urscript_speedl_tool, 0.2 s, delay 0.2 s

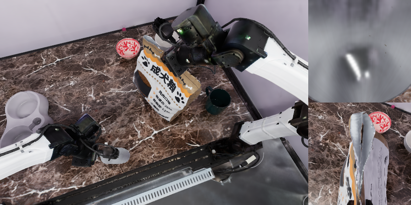R 41 469 375, -49 72 49, 69 -2 72, 13. L -213 749 143, 16 99 0, -7 1 -100, 8. Camera 790, 1 90 44, 100 -1 0

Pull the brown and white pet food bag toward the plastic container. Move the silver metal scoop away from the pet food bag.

speedl(in_tool([0.000, -0.003, 0.000, 0.00, 0.00, 0.00]), a=5) # right
rq_move(255) # right
speedl(in_tool([-0.038, 0.014, 0.019, 0.02, 0.02, 0.01]), a=5) # left
rq_move(255) # left
